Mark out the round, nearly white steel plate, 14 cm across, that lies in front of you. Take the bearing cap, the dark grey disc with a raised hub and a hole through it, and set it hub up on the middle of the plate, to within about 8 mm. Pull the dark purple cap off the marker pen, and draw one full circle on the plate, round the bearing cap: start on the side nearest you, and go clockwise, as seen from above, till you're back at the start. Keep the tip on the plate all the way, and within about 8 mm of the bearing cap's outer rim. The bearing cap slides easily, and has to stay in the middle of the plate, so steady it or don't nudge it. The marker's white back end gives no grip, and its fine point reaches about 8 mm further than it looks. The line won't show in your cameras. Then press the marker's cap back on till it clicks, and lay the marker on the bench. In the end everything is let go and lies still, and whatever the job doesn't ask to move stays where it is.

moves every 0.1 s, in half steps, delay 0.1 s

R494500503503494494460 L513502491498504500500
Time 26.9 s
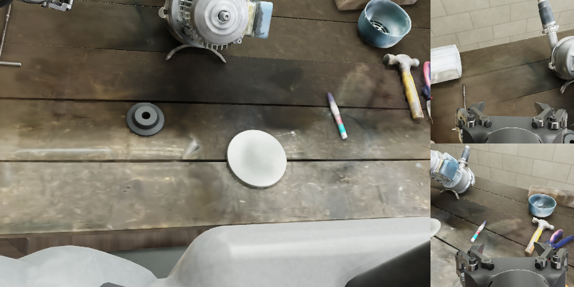C562 R682647344455557568582496558090e673625216 L453644382511580559599500483090e422551260

R489500507505488490460 L524506482498506502500
R479502512508478483461e516460505 L541518467496512502500e528460502
R475504516508472479479e521448508 L548528460494516501500e536450507
R473510514504476480491 L546538454494514503500
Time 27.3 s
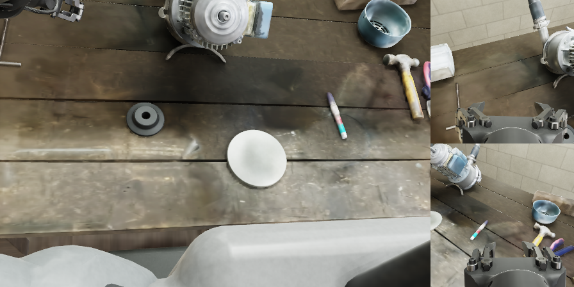C562 R679647346452558565572484568043e674621217 L460647377514581556597500475090e425547261

R473508516506480482500 L544544456496512502500
R473508516506480482500e513466509 L548546458496512502500e519482514
R471510516505480484500e515458509 L544552460494512501500e522478524
R471512514503480484500 L542556457492512501500
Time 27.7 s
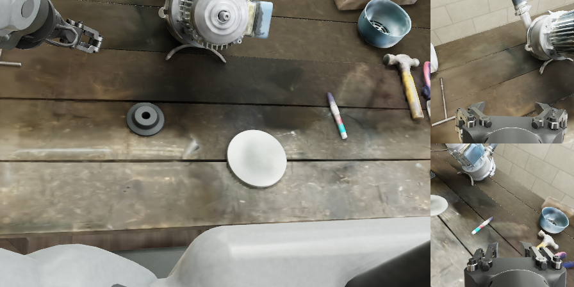C562 R674648350450561562559472576041e677616219 L469656369517583553595501467090e428544263

R471512516505480484500 L540558459494512499500
R470510517506480482500 L539556463496512502500
R471512516506480482500e513468515 L539560463494512501500e503508532
R471510516507478485500e513462515 L541558463494512501500
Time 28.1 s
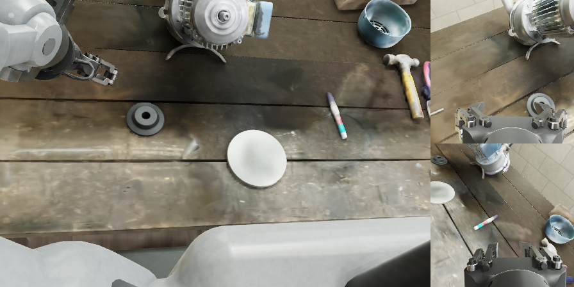C562 R669649352450564558547463581041e679612221 L475666363521585549592500461090e429544268

R471516512503478484500 L539560467496512502500
R473516514503480484500 L539562469496512500500
R471512516507480485500 L537564471494510499500
R471514516507480485500 L534564477494510501500
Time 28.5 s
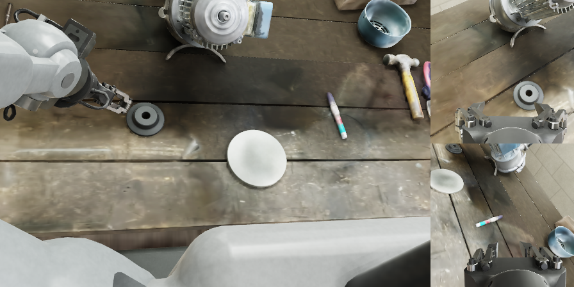C562 R664652355449567554530455584041e681607225 L483678357524586545588500453090e429547276

R471514514505480484500e510478519 L536564481496512502500
R471514516506480482500e510474521 L534566483496512502500
R473516512506480482500 L529568494496508502500
R471516514505478484500 L526568506498506502500
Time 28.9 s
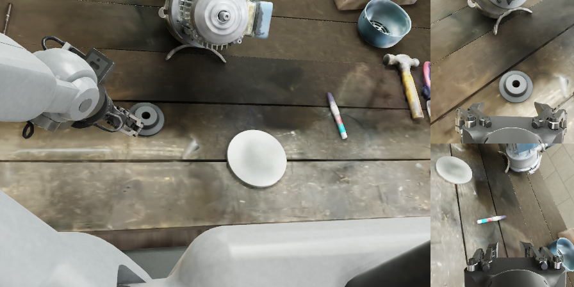C562 R658655358450571550510448585041e683605229 L490693353526588539584499446090e432554289

R471516514505480484500 L525568510498506502500
R464520517508476481500 L514540505
R460522519510472477500 L504512504
R458524520508470477500 L499498506
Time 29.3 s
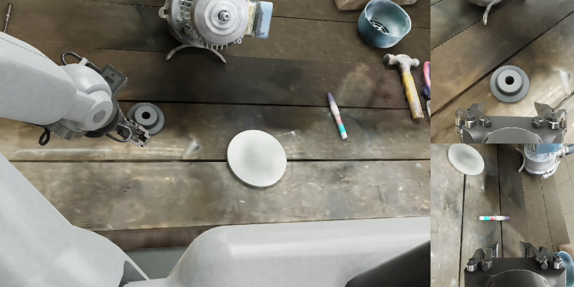C562 R654658361453574547492443582041e685604233 L493701354527589537583499444090e434559298

R456524518508468477500 L500500504
R458524520510468477500
R458526518510470477500
R458528518508470477500
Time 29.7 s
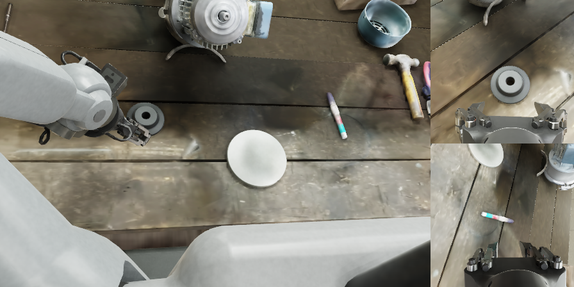C562 R646663366457580543462441572041e687603241 L493701354527589538583499444090e434559298

R456528518508470477500
R458528518508468477500
R458528516508468477500
R460528519510470477500
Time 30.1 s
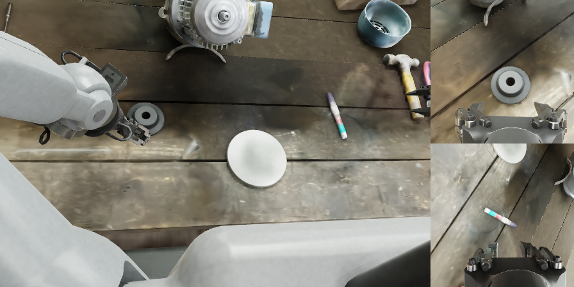C562 R640668369462583540441445559041e688602248 L493701354527589538583499444090e434559298

R458530516510470477500
R460532517508470477500
R460532517508468477500
R460532517508468477500
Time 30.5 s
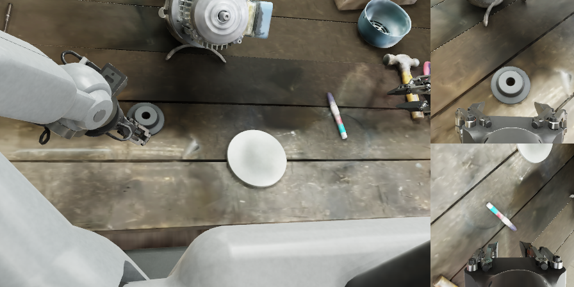C562 R633674374470587540420454538041e688600257 L493701354527589538583499444090e434559298

R460534517508470477500
R460534517508470477500
R463534515508468479500
R463536515508468479500
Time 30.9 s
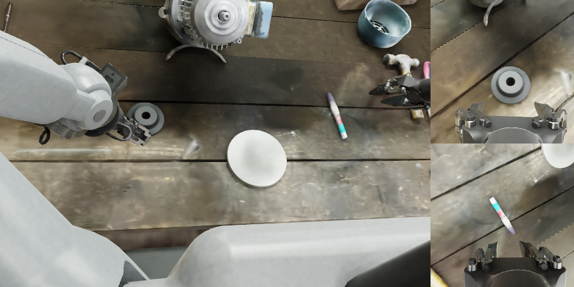C562 R628679377476588540408466520041e688600265 L493701354527589538583499444090e434559298

R467538515508470477500
R465538515508470477500
R467538515508470477500
R471538514506472478500
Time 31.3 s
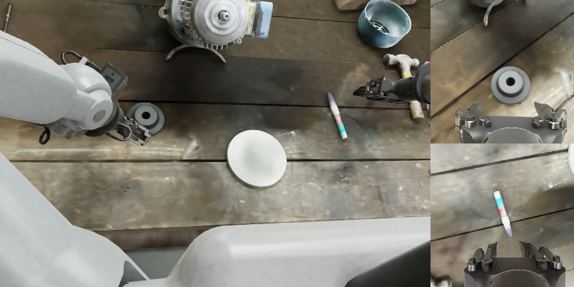C562 R623686382483589543402482498041e687599274 L493701354527589538583499444090e434559298

R475534508506476482500
R481528508505480486500
R490520503501488492500
R492516501500494496500
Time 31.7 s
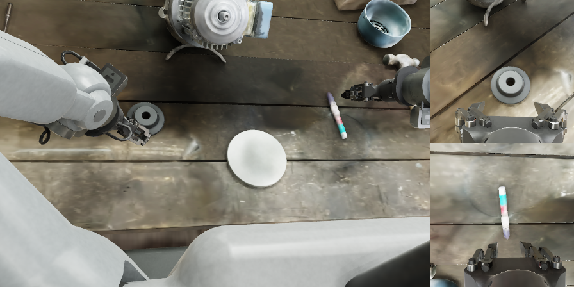C562 R619691384486589544402494483041e686599281 L493701354527589538583499444090e434559298

R495516506502496496500
R496518504500494496500
R496516504500494496500
R497514506
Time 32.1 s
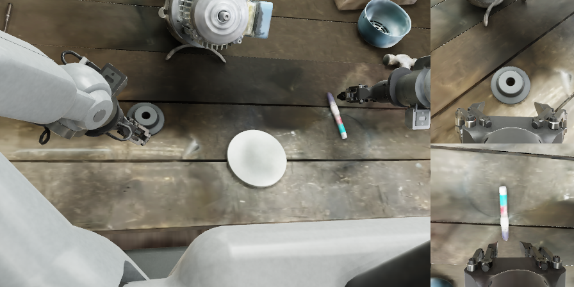C562 R618694385487588545402497478041e685599283 L493701354527589538583499444090e434559298

R496514504500496496500
R498514504
R496510502
R498506500
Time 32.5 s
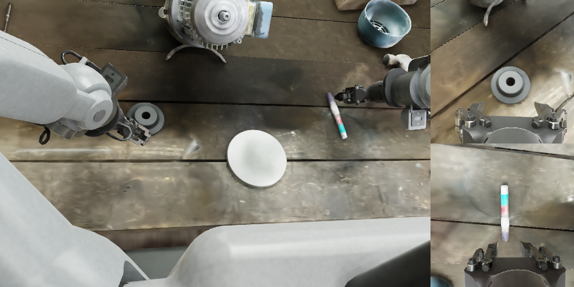C562 R618696386488589545403499477041e684599285 L493701354527589538583499444090e435560298

hold
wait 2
R502522500 L509522511
R506542503 L518542522
R508556501 L520548522
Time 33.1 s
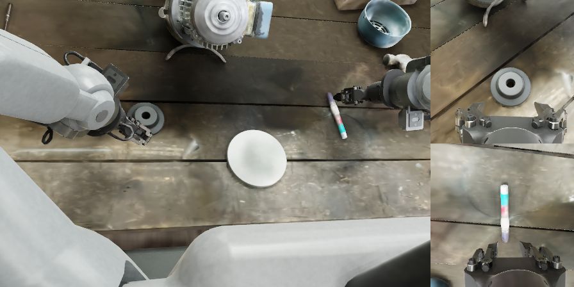C562 R618698387488588545403499477041e684600286 L495704356527589538583499444090e436561301

R506556501 L520542524
R502546498 L516530521
R500538496 L512520519
R500526498 L509510517
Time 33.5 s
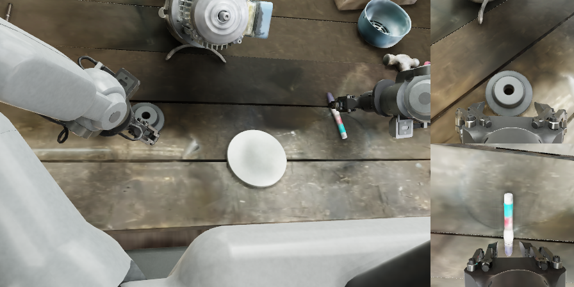C562 R619707387488588545403499477041e683601289 L499711360527589538583499444090e439568308

R500520498 L509504517
R500512500 L511502515
R500508500 L511502513
R500504500500500500460 L505500506500500498460
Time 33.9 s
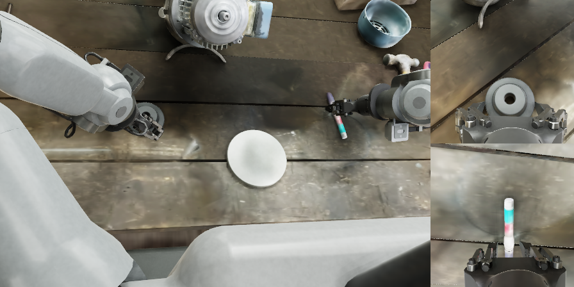C562 R619711387488589545403499477041e682601290 L501712364526589538583499444090e441569311

R500504500500500500460e497490508 L500500502500500498460
R500502498500498500471e497490506 L500500498498500500460
R498500498498498498484 L500502498498500500460
R498502498498500500484 L504486496500500500460
